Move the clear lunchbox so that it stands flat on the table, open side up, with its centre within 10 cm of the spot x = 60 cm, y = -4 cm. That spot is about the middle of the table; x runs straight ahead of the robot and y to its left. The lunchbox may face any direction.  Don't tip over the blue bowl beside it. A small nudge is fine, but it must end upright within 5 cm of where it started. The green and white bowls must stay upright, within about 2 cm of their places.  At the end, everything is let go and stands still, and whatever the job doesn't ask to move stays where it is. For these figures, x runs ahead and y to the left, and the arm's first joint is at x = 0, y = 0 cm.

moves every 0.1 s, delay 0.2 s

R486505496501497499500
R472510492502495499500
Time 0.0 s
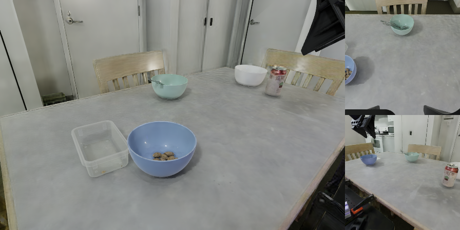C528 R574515360450566556574500567074

R465515489501494498500
R465524488499495496500
R466528489499496494500
R465528488500495494500
R475525491500497494500
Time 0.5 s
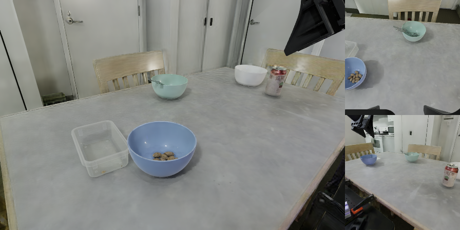C528 R562515357443562554568498573074

R475523491500497495500
R471523491501496495500
R464525488501495495500
R473521491500496495500
R472517492501496497500
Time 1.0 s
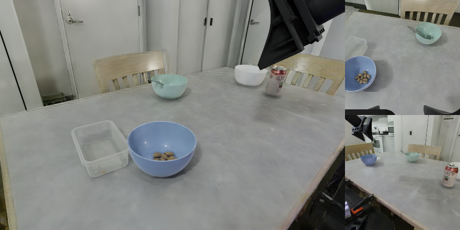C528 R548522352441563550561495579074

R467513493503496498500
R460516489503494497500
R470517491502495496500
R472518492502496496500
R468517492503495496500
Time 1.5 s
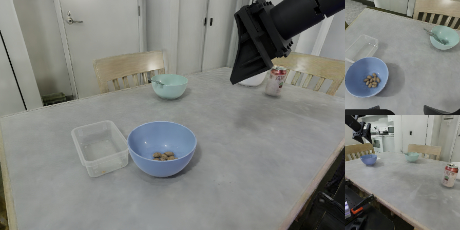C528 R534528347438564546554492584074

R460518489503493497500
R470518490503494496500
R472520491503494495500
R468519491504494495500
R461520489504492496500
